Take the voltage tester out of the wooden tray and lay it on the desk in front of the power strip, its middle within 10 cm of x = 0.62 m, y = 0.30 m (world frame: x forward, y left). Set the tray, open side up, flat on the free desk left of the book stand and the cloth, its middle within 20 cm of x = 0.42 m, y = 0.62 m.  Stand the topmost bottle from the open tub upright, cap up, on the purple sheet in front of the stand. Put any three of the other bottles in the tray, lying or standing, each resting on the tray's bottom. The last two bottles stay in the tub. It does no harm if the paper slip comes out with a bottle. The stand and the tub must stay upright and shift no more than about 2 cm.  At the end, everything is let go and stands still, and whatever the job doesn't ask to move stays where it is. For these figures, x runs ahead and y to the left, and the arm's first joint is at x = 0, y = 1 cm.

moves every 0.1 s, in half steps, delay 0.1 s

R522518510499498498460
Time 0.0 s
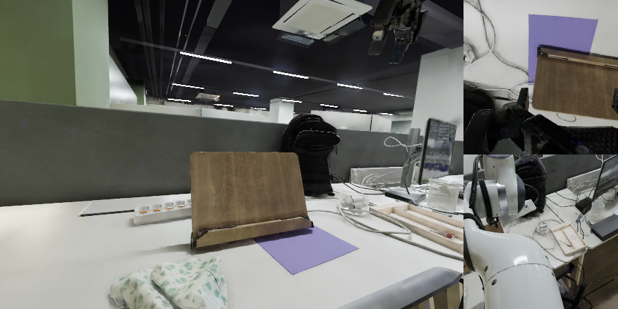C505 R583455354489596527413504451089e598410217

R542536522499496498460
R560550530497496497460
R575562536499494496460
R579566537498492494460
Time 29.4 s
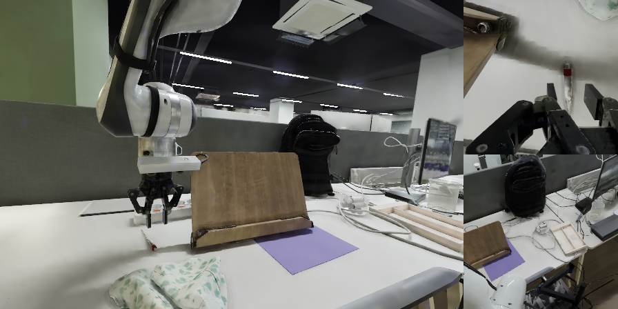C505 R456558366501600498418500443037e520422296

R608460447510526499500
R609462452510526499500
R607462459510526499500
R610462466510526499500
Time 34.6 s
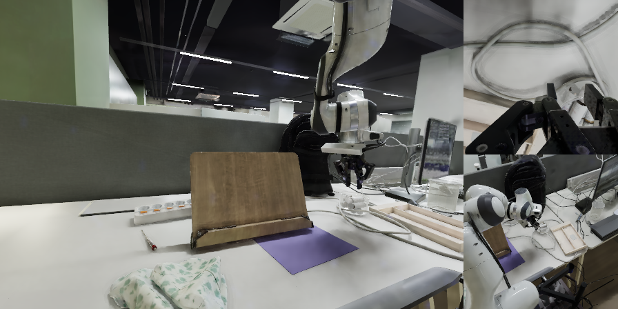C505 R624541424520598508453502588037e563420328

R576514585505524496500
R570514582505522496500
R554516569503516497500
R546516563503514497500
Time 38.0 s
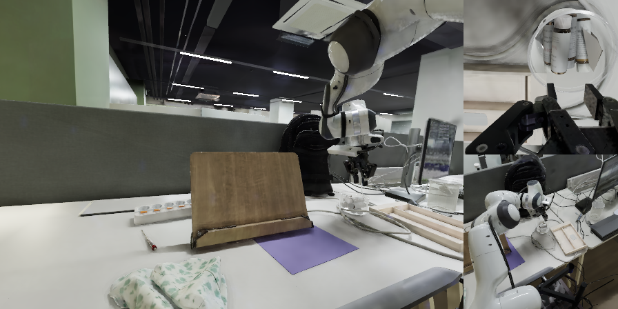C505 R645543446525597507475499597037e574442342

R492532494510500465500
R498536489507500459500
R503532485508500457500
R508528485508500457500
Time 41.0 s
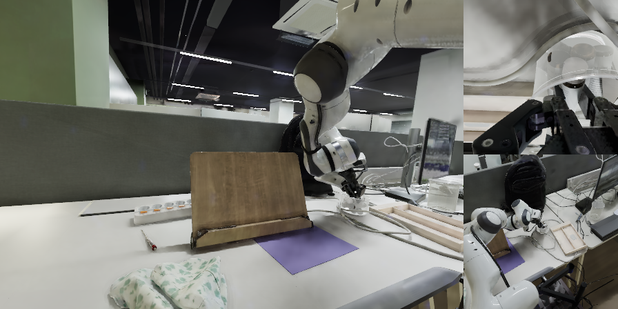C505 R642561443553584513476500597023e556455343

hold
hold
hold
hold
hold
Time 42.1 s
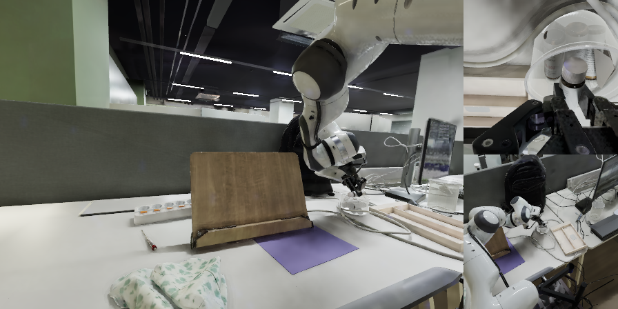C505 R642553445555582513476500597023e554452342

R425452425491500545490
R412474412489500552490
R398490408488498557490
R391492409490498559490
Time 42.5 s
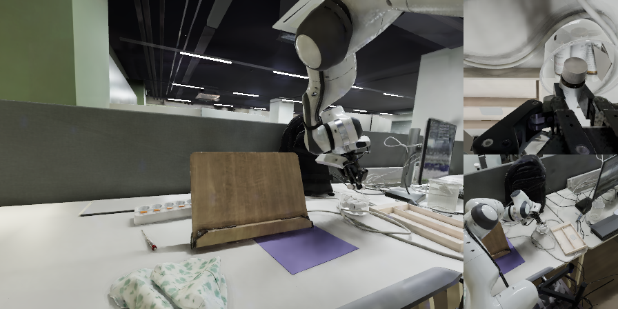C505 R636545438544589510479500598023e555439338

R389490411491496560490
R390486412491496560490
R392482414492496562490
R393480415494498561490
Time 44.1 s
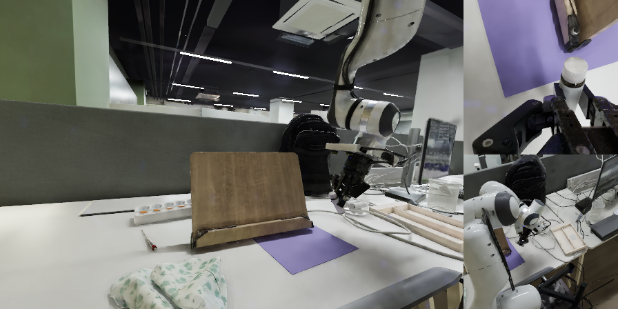C505 R590550396455589491484502599023e574413324

R406486433500502552490
R409488433500502552490
R410490435500502552490
R413494438499504551490
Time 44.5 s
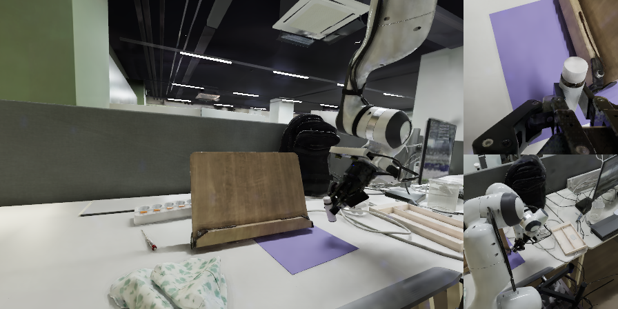C505 R579552386435575489485502599023e578414324

R414498439500504550490
R422506446501504547490
R428512453501504544490
R445522473505502533490
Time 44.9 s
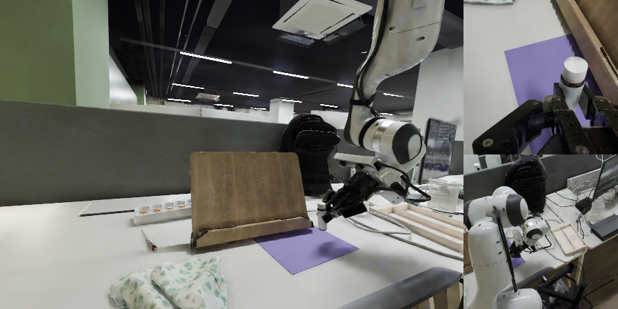C505 R568554376420559488486502599023e581416327

R462530490510502523490
R474530504510502515490
R482526513508502512490
R486518517508502509490
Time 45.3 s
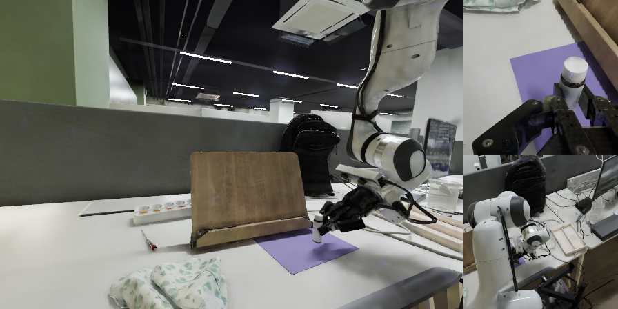C505 R564560371415552488487501599023e583422331

R488514520507502508490
R490510519507502508490
R490504519507502508490
R492504518508502506490
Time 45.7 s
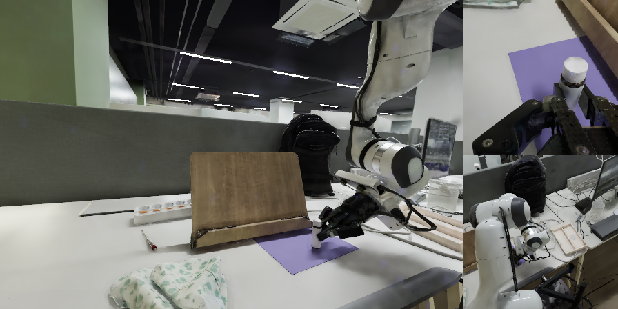C505 R563564371415551488487501599023e583425333

R492506518508502506490
R492504518508502506490
R490500513504502505490
R491500511501502504490
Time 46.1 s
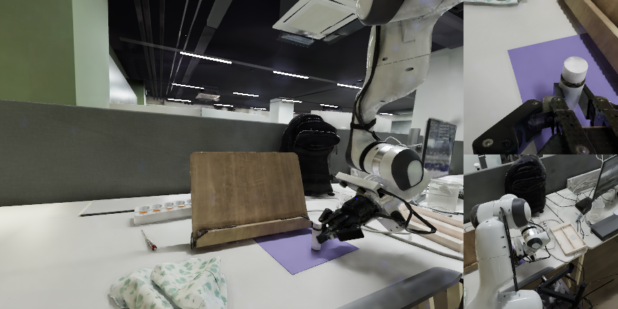C505 R563565371415551488487500599023e584426334

R491500511
R491500511
R491500511
R491500511
R491500511
R492500509
R494500508
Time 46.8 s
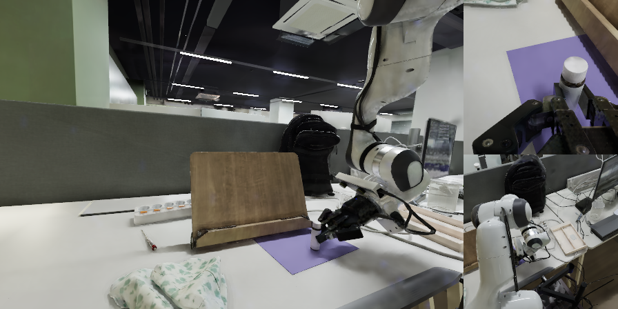C505 R563565372414550489487500599023e584426334

R494500508
R494500508
R494500508
R494500508
R494500508
R494500508
R494500508
R494498508
R497500503
R500500500
R500500500500500500524
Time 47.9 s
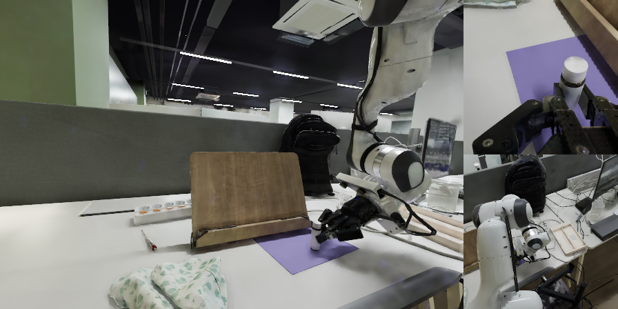C505 R563565372414550489487500599023e585427334

R500500500500500500524
R500500500500500500524
R502498499500500500516
R504494499500500500507
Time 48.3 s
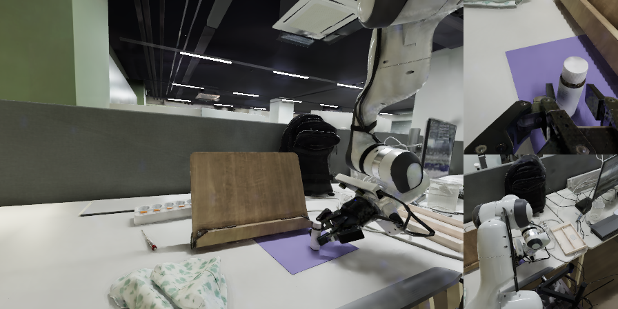C505 R562566372414549489487500599043e585427335

R506492498
R506492498
R505492496
R503492497
R502492496
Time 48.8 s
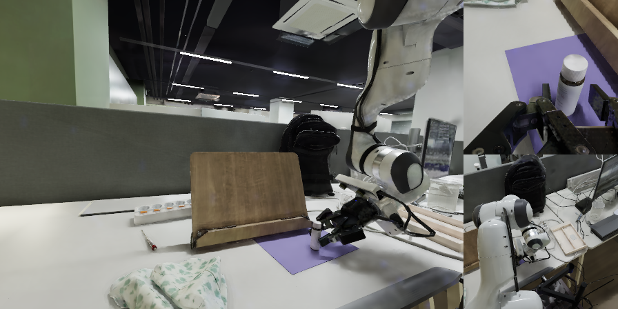C505 R563566372414549489487500599047e585427335

R502492496
R500492497
R520480499
R540470500
R555456500502494499500
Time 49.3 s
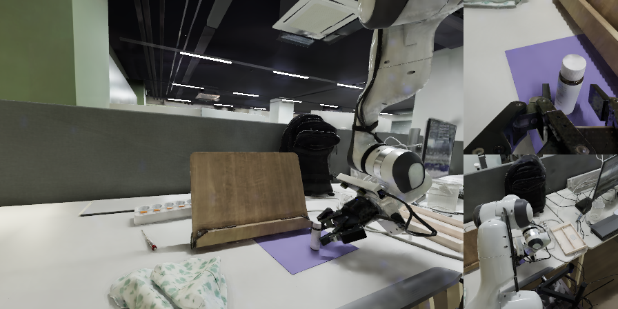C505 R564565372414549489488500599047e586427334

R564446501503490495500
R564436503512478490500
R559426507520466486500
R554430520525458484478
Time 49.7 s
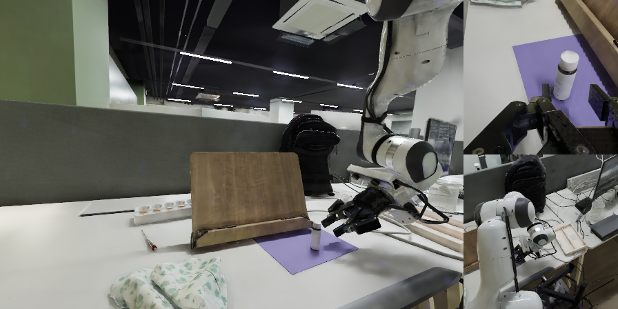C505 R574558373415552487483497598047e587423331

R550438528530452482478
R551460544530450482481
R550480555528450481491
R550498568528448481500
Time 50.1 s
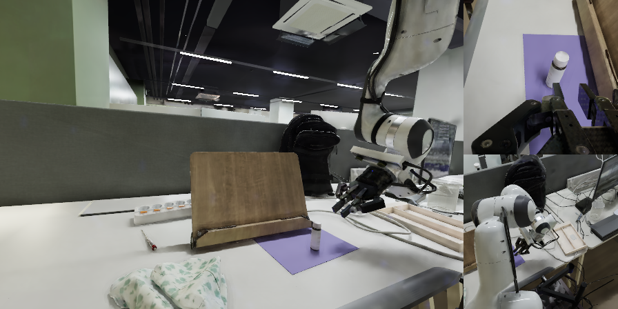C505 R582548378424561479463486592024e587418327

R551508575527448479500
R555516582527448479500
R556524587527448479500
R557530588529448478500
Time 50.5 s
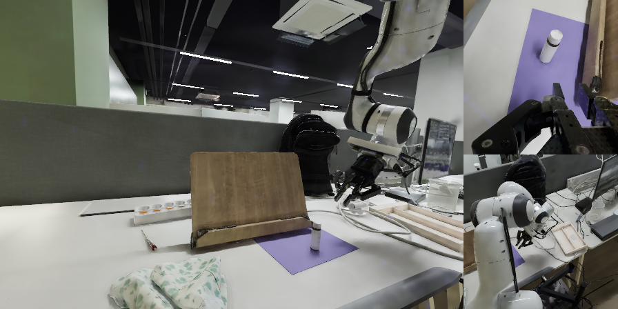C505 R589544388435571473442477578024e586419328

R558532590529446478500
R558532592527446477500
R558532595527446477500
R556530597529448478500
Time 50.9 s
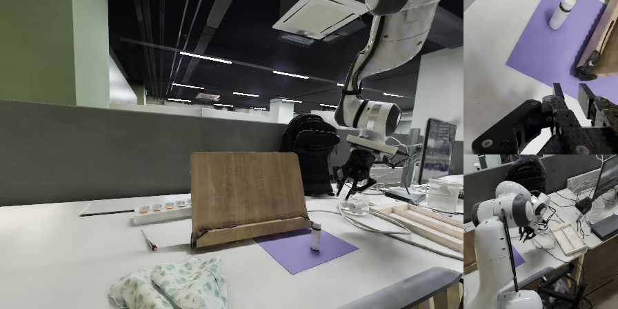C505 R597544400449581470424474560024e585423331

R555530598529448478500
R555530598529448478500
R553530599529446478500
R552528600529446478500
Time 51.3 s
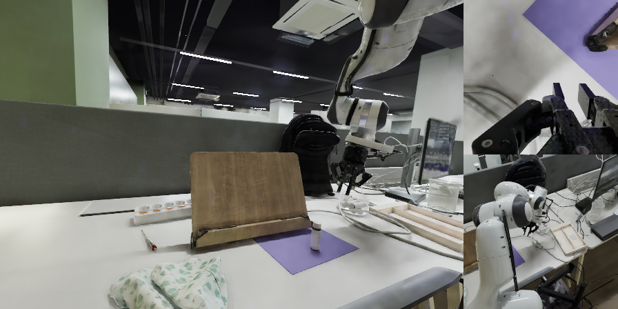C505 R605544412464589473411475537024e585427334

R552528600529446478500
R550526602527446479500
R550526602527446479500
R550528602527448479500
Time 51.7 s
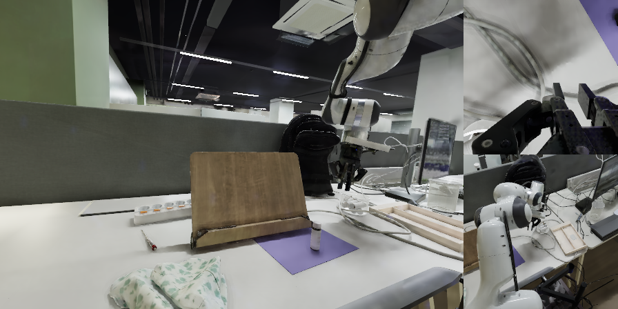C505 R614544424479595479403481512024e585431337

R548528596526450481500
R537530577521460485500
R533530566518464487500
R531530558515468490500
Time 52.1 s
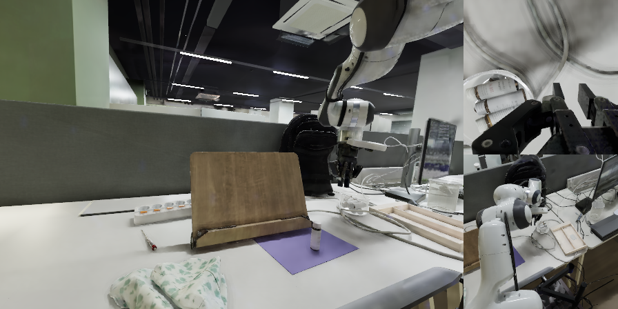C505 R620544435490599488401489491024e585435339

R527528553513472491500
R523528549512474492500
R516526544512478492500
R511526538509480495500
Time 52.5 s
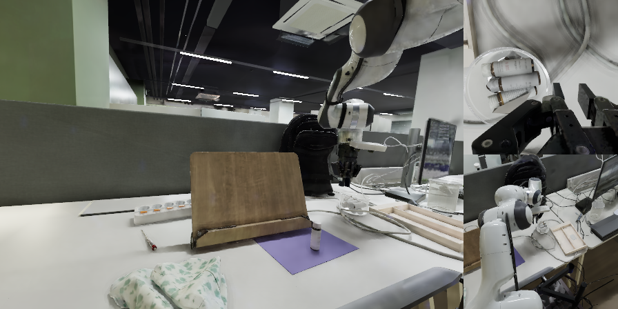C505 R625545441496600493402494481024e586437340

R509526535509482495500
R509526532509482495500
R510526533509482495500
R509526532506482495500
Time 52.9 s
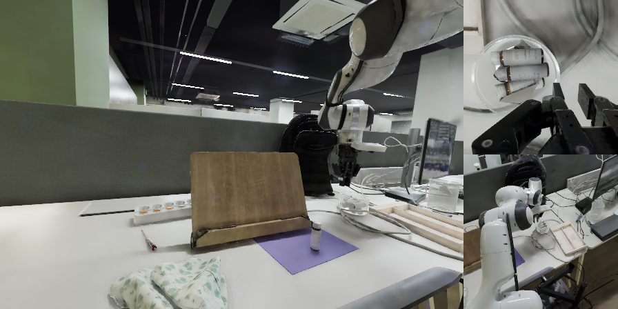C505 R627545443498600497403497476024e586438341

R505526527505484496500
R501526523505488496500
R497526521503490497500
R497524518503490497500
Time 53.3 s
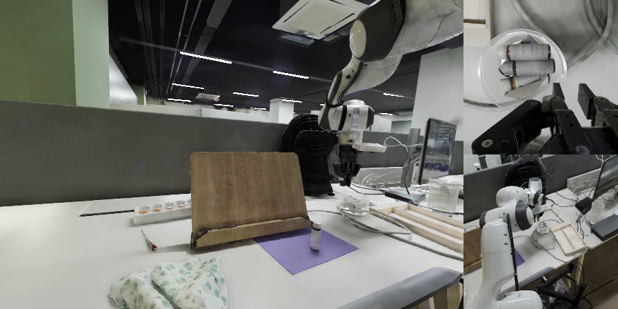C505 R628545445499600498404499473024e586439341

R496524517502490499500
R496524517503490500500
R497522515503492500500
R499516511
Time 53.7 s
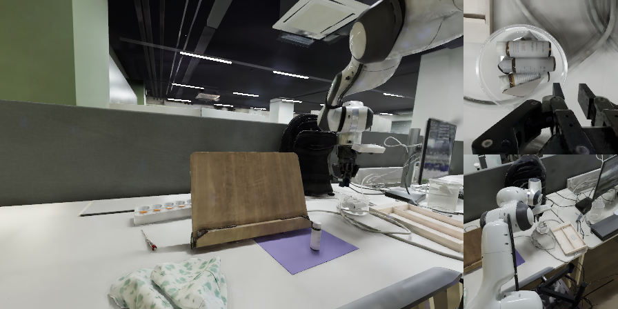C505 R628547446500600498405499470024e587440341

R501508507
hold
R498496501
R499494498
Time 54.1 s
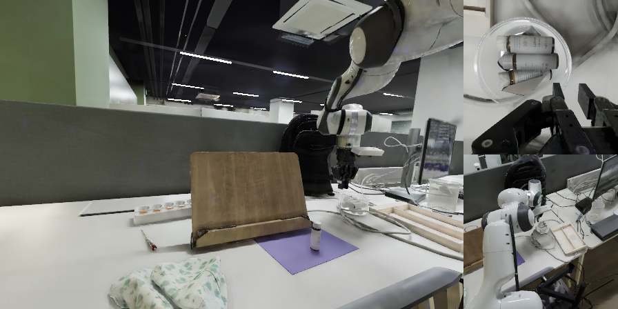C505 R628549447500600499405500468024e587442342

R499496496
R499498496
R499498496
R499498496
R499498496
R499498496
R499498496
R496516483500502500500
R495532470502502499500
R496544474
R496548480504502499500
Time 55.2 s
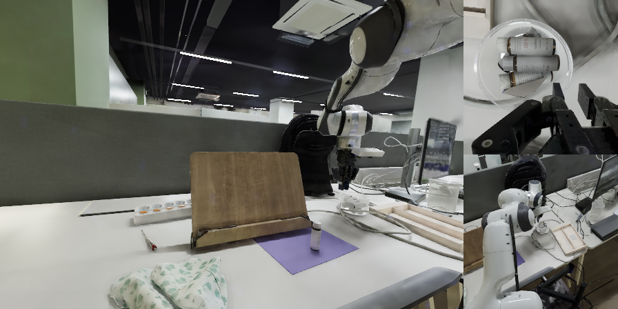C505 R628551446500600499405500469024e587442342

R494544487
R495544494
R496546498
R497548500
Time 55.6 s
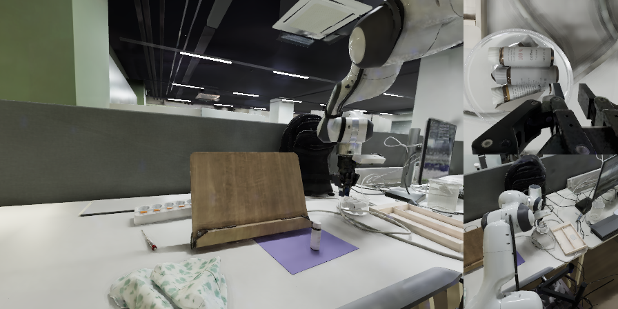C505 R628557444500600500405500469024e587443342

R498544501
R498540504
R500536506
R499534508
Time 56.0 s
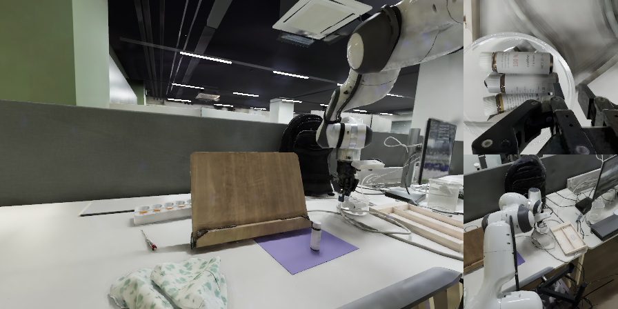C505 R627563444501600500405501469024e587445343

R499532511
R500534513
R499526508501502502500
R498520501500502503500
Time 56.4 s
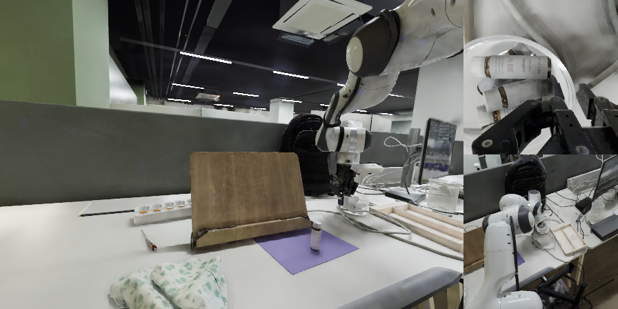C505 R627566443501600499405501468024e587447344

R500514503
R500510503
R500510503
R498510504
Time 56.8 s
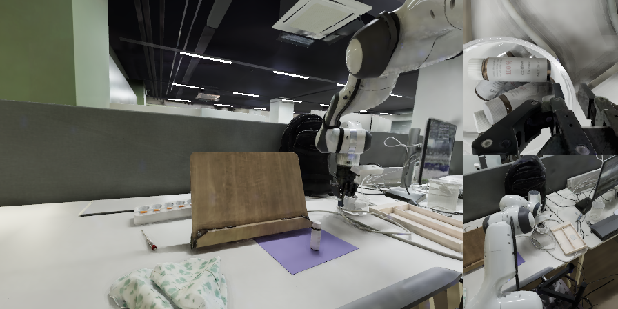C505 R627567443501600499405501468024e587447344

R498486494497502503500
R494462484493502504500
R496440483493502504500
R497418484494502502500
R506408498501502502507
R511408507506504498507
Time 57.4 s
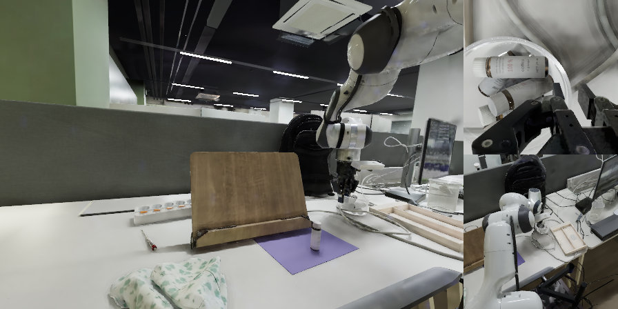C505 R626561443499600497405498469025e587445343

R515432503509520498505
R517456496509536498500
R519476492510548499500
R519486494513556500500
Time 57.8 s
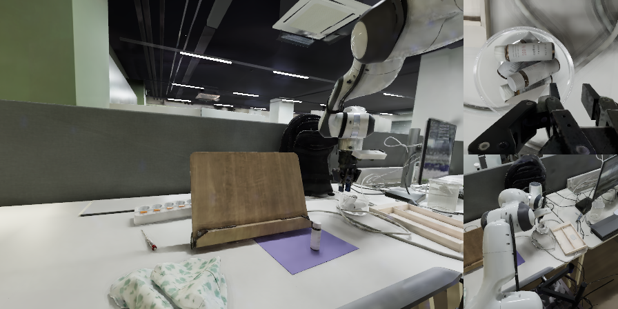C505 R629552446500600502403500476032e588440341

R519488497516558500500
R519486497517560498500
R517484498517560498500
R516482497517560498500
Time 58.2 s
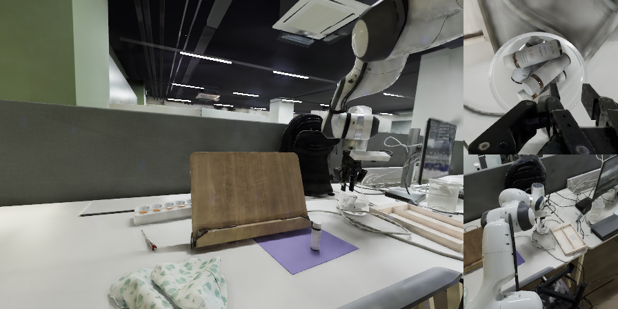C505 R633551447501600509400501502032e587439341

R516482497516560500500
R516482497516560500500
R519480497516560500500
R519480497517562498500
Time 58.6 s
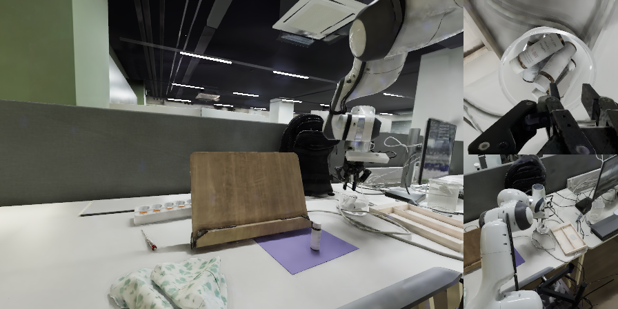C505 R636551449505599516404500529032e586438341

R519480497517562498500
R519482497517560498500
R513484494511544498500
R513486494511540498500
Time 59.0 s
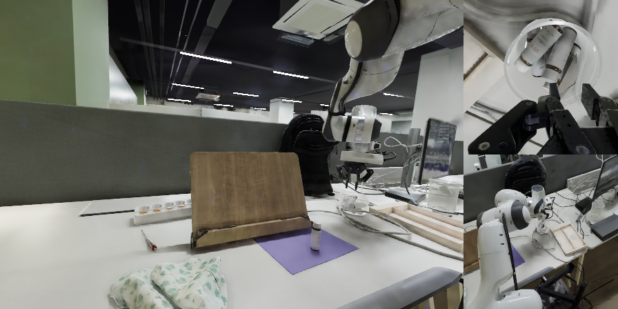C505 R639549451510597521416497553032e583438341

R515488495511540498500
R516488497511540498500
R517490498511542498500
R517492501511544498500
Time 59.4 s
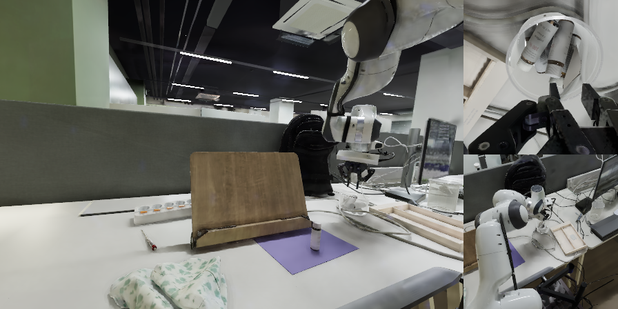C505 R641548451513596523426494567032e581438341

R517494501510538497500
R511496501509528495500
R508498501507518496500
R506498498505512496500
